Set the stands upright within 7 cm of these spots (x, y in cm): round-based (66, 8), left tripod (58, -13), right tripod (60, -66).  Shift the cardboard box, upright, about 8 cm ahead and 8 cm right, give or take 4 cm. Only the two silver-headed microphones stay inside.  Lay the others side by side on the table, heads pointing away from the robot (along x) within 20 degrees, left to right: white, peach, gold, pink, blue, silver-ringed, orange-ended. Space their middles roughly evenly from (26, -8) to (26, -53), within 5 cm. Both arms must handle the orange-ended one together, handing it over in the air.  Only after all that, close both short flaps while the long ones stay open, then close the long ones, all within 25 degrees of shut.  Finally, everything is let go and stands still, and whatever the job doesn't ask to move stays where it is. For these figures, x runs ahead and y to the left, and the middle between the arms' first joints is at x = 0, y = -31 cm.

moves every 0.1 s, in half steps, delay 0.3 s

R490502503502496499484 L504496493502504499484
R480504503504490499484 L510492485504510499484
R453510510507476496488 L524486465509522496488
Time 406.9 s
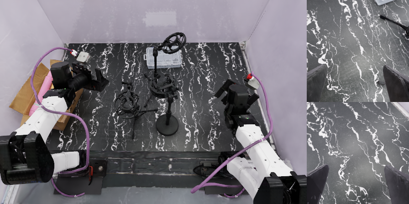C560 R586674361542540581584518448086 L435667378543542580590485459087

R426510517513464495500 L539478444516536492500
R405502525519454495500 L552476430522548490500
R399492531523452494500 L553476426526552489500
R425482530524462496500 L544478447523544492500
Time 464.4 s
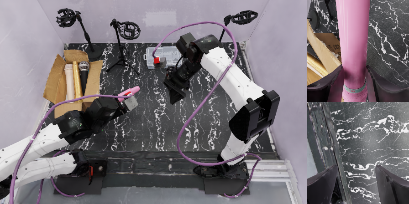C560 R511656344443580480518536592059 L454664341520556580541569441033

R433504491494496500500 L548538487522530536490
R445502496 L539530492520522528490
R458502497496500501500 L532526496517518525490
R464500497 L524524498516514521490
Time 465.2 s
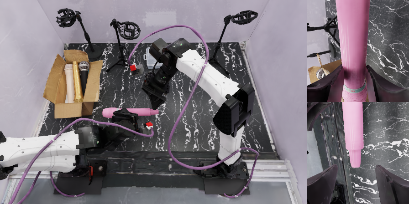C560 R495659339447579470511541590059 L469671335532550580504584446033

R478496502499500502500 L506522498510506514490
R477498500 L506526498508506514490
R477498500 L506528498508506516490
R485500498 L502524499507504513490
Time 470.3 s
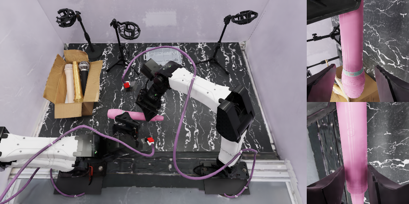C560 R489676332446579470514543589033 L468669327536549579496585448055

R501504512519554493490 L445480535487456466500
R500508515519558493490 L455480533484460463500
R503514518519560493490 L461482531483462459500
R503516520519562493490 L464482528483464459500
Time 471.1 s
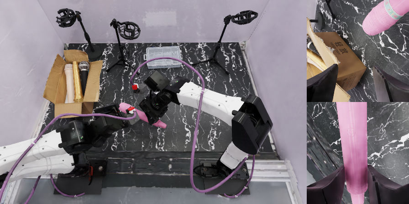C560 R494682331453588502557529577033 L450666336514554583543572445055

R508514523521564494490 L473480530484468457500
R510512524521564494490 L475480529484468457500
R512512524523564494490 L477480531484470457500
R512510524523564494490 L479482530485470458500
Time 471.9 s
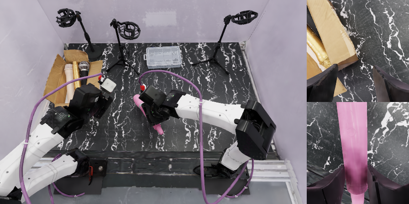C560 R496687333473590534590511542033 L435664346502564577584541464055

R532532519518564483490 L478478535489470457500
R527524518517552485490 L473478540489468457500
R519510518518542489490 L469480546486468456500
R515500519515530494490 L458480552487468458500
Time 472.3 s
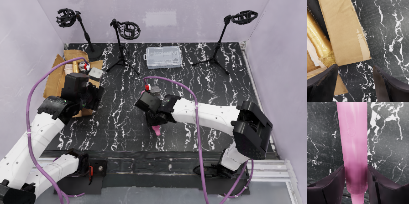C560 R498690333488589545598504518033 L428664351498571571595523479055

R513500517513520495490 L453478556489470459500
R512500513511514495490 L470480543494482469500
R511502512511510493490 L470482543494486470500
R509502512511508493490 L471484541495488474500
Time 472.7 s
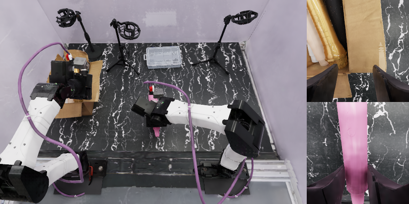C560 R499691334497587549600502504033 L418663358497577564600505500055

R509502510509506494490 L465484547495486474500
R506502509507504496490 L476486533499490482500
R503498505 L484490527500496485500
L489490521501498487500
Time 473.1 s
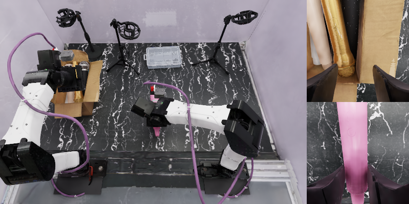C560 R500691335500586551600500501033 L411663364499580560599493511055

L482490525501496489500
L482494525501496489500
L487494522502498491500
L491490521504500493500
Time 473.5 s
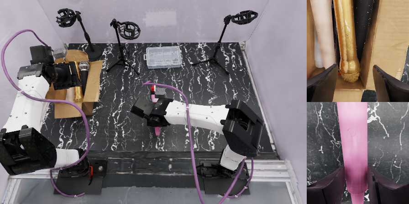C560 R501691336502584553600499499033 L407664367500581558598488516055

L497486519505502495500
L497486519505502495500
L493488520505500495500
L489492520505500495500
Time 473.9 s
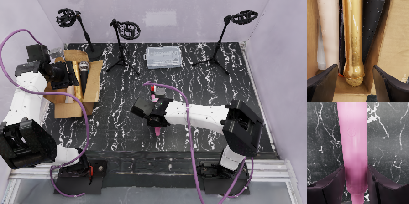C560 R501691336502584554600499499033 L404665368501582557597486519055

L492492517505500497500
L498488517505502497500
L505484517508504498500
L505484517508504498500
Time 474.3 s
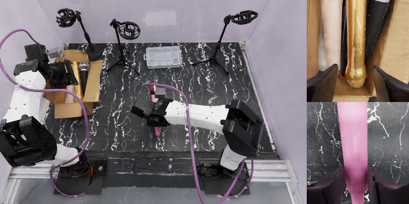C560 R501691336502584554600499499033 L403666368502583556597484520055

L503484518508504498500
L503484518508504498500
L502486516506504498500
L501488512506502500500
L500494508
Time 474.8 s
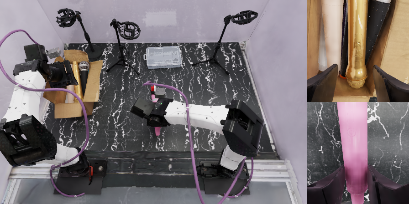C560 R501691336502584554600499499033 L403666369503582556597483520055

L499498504
hold
hold
hold
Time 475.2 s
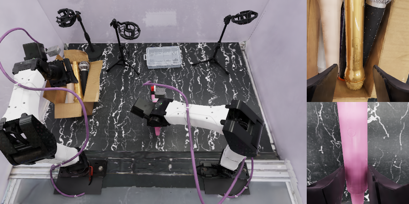C560 R501691336502584554600499499033 L403664370504581558597482519055

hold
hold
hold
R500506500 L501508498498500501492
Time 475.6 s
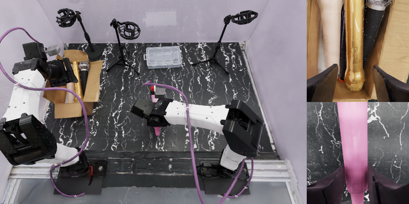C560 R501691336501585553600499499033 L403664371503581559597482519055

R500514500 L501514498498500501492
R501532502501504502490 L504532499498500501493
R501548502501506504490 L506550500
R502546499501506504490 L505546497
R499548502503506503490 L504542499
R495546505503506503490 L505536503
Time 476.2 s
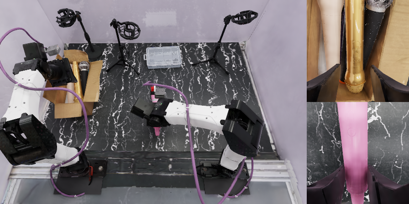C560 R501693335501585553600499499033 L403667371503581559597482519047

R495542505503506503490 L507536502
R497540505502506501490 L506536498
R499532504502506501490 L504530501
R499528504 L502530499
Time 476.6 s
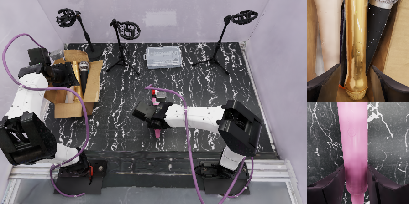C560 R501698335501585553600500498033 L404672371504581559597482518047

R501528504 L503530497
R503526503 L503530497
R503526503 L503532495
R505522503 L503530495496494501500
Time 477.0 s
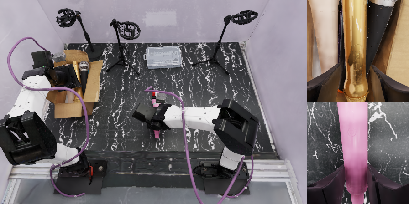C560 R500700335500584554600502497033 L404675372504580560597482517047

R504520501 L503524495496494501500
R506518500 L501518496496494501500
R507518502 L501514496
R507518502 L498514494496496499500
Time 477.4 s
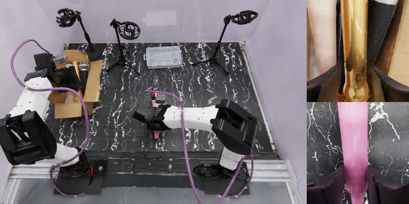C560 R500701335500584554600502497033 L405677372504580560597483517047

R507518502 L500516492496496499500
R507516502 L500514492
R505508503 L500512494
R503502503 L499504498
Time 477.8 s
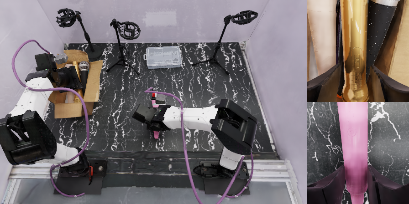C560 R500703335500584554600502496033 L405677372503580560597483518047

R503502503
R503502503
R503502503
R504502501
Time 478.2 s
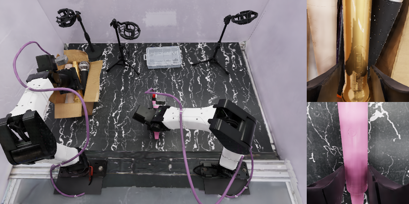C560 R500703335501584554600502496033 L405679371503581559597483520047

R504502499
R504504499
R504502499
R504502499
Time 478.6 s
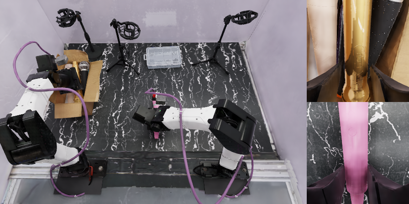C560 R500703336501584555600502495032 L405679371503581559597483520047

R504502499
R504502499
R504502499
R504502499
R504502499
R504502499
R504502499
R504502499
R504502499
R504502499500500500520 L500500500500500500460
R504502499500500500520 L500500500500500500460
R503502497500500500519 L500500500500500500465
R494492502 L498500499499500502467
R491470504 L498498499501500502467
R491454504 L498496499502498501467
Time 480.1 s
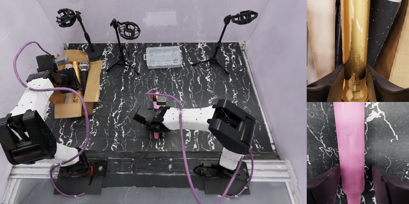C560 R502705335503584554600500495051 L405679371503581559596482519034

R491424504 L495484497511498503490
R491396504 L493472496520496505490
R487384505502500508500 L491464496526494505490
R491374506501492512511 L489436497529494507490
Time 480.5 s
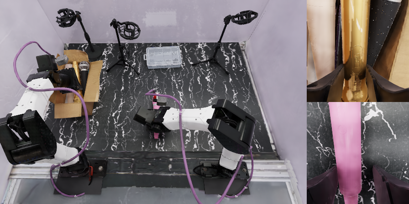C560 R503704335504584553600498495051 L405679371503581559596482519034

R502376506499486511511 L484414496526494505490
R510396506497476511508 L479402497522494505490
R507414504493470512500 L479402497515494502490
R505432503493468514500 L483404498511498501490
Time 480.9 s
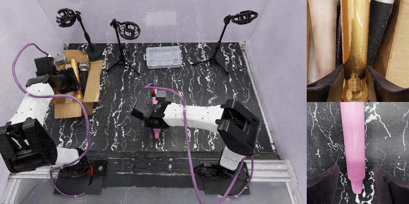C560 R501692336502584554600499497062 L405674371501574567597483518034

R498448499493470512500 L491420496508500500490
R498450499491460515500 L494434493
R501448502489452520500 L496442491
R499446504489452521500 L498452492
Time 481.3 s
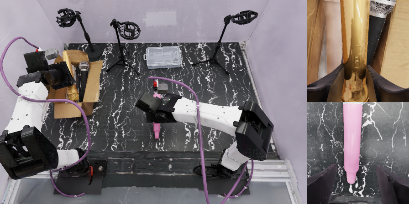C560 R504684337495585553600501507062 L401662372497571571597484520034

R493442506492454525500 L499462496
R482446501496456524500 L501476498
R481452497495460522500 L501480498
R481454499497464521500 L501478502506504498490
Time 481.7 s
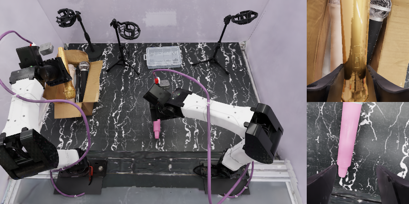C560 R507681339486588546597504522062 L401658371497571570596483521034

R482454501499468521500 L501478502506502500490
R482454501501476520500 L501480504
R480454501503482520500 L502488501
R477456500503488520500 L502492499
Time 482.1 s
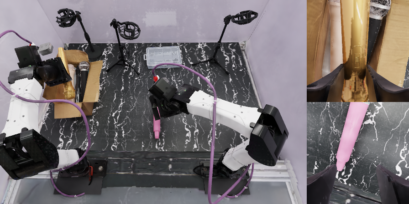C560 R508680339478590539593507535062 L401657370498571571596482520034

R478456502505490519500 L502494499
R480456503505492519500 L502494499
R480456503505492519500 L502496499
R481458505505494517500
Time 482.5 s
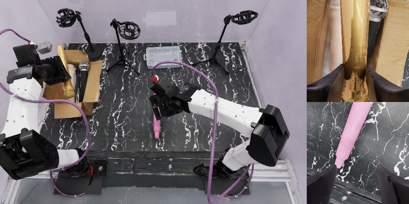C560 R508680338476590537592509539062 L401656371498570571596482520034

R483468507505496513500
R485482506502498508500
R489492505
R495496503
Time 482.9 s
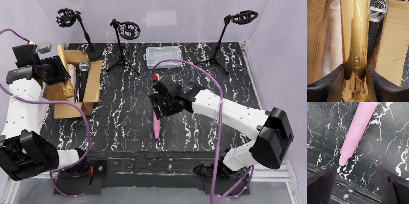C560 R506676338469588537590514542062 L401655371498570572597482519034

hold
R501504502
R502506501
R502506501
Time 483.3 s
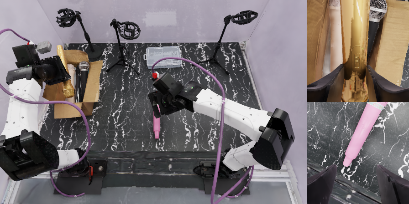C560 R505674338466587537589516543062 L401655371498570572597482519034

R502506501
R502506501
R502506499
R502506499
R502506499
R502506499
R502504499
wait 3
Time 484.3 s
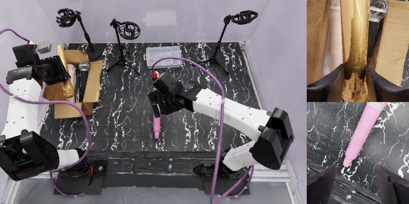C560 R505674339467587537589516543062 L401655371498570572597483520034

R504498499500498500500 L511498495501504504490
R506496500500496500500 L522496488502508506490
R511490501498490501500 L547488475505518513490
R515484500499484502500 L568486461508524521490
R514482496497480503500 L567496457506524521490
R513476493497476503500 L567502456504526524490
R512470489495474503500 L561508457501524527490
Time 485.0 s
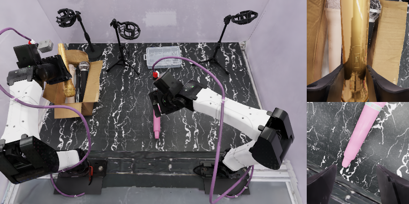C560 R506674340467587537589516543062 L406651369499566575598486513034

R512466489495474505500 L559516458499524527490
R515466486495472505500 L564514454499526529490
R518468483495470503500 L562514453502524531490
R516468481495472503500 L553516457499520529490
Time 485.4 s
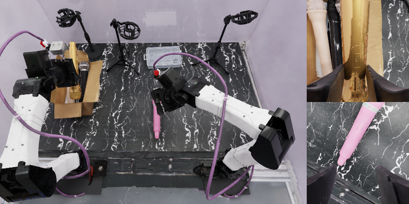C560 R508672342464587533585516549062 L419647363504561579600497498034

R516462483493468506500 L555524457500524533490
R518460483493466506500 L553528457501524537490
R516468481493472506500 L533534469500516531490
R517470479493470506500 L532538471503520534490
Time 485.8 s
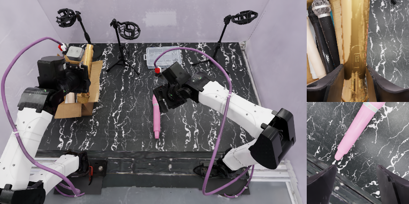C560 R510670342460587528580518557062 L431644357510556582598508482034

R516474475491468504500 L525542477506520538490
R519466478491464504500 L533552477509526543490
R520464480491462506500 L542550479514534544490
R521470478489460505500 L536548486518532543490
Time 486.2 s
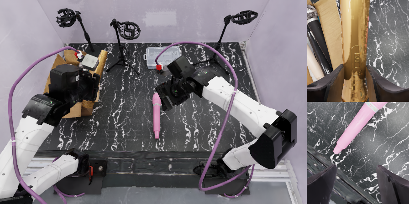C560 R513666343456587522574520564062 L439647350514556582593522470034

R522476474485460504500 L535546491519532542490
R518478473485458504500 L537544492521534542490
R511476472485458504500 L537544492523534541490
R498480469485458506500 L539544490523534541490
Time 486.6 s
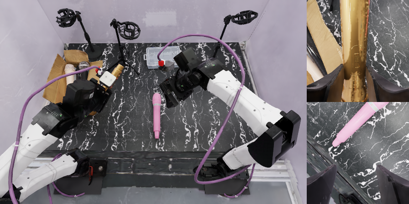C560 R516661344452586516565522573062 L447654345521554581578540453034

R489482466485460506500 L541542489523534541490
R474488463483462507500 L541542489523534541490
R464492464483464507500 L541544489523536541490
R447496462484464508500 L541546489523536541490
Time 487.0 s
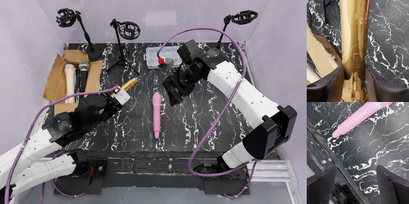C560 R517658345450586506553525581062 L454661341529552580558557442034

R432500460486464508500 L543546489523536541490
R420500455486462508500 L544546486523536541490
R415500458486464508500 L544548486523536541490
R419500459486466508500 L540546487522534538490
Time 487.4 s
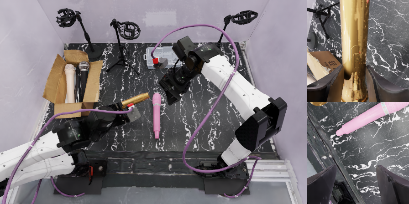C560 R512658345449586497542528586062 L461666338537550578534571438034

R428500461485470506500 L534542489519530534490
R444498461485474506500 L527532493518524528490
R455496462485478506500 L518522497514516521490
R463494462485480506500 L510520499510510516490
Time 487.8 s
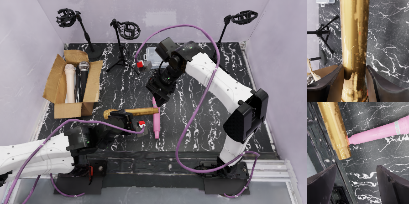C560 R499659344449585488529530591062 L468673334543551574509579440034

R468494463487482505500 L502520501510506514490
R469494461486482504500 L501522502507504513490
R473496460486482504500 L498524501505504513490
R478494462486484504500 L498522501505502511490
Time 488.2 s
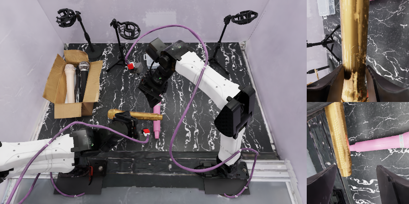C560 R493660344449584483523532592062 L471673333546550573500582443034

R480496464486486504500 L496522501504500509490
R480494464486486504500 L496522501503500510490
R480494464488486503500 L492522502502498508490
R484494463488486503500 L492522502502498508490
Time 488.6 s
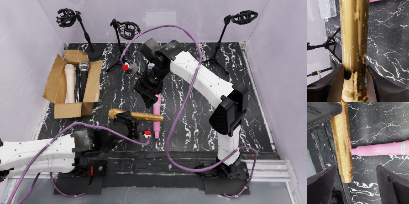C560 R490660343450584481520533592062 L472674333547550573497583445034

R490494463488488503500 L492520502502498508490
R495492464488490503500 L492518502502500508490
R495492466488490503500 L496510501
R493492467488490503500
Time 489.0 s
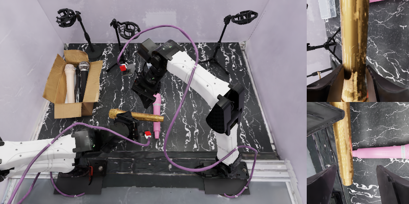C560 R488661343450584479517533593062 L472675333546551573496583445034

R494492470488492503500
R496496478492494502500
R499500488
R501502496
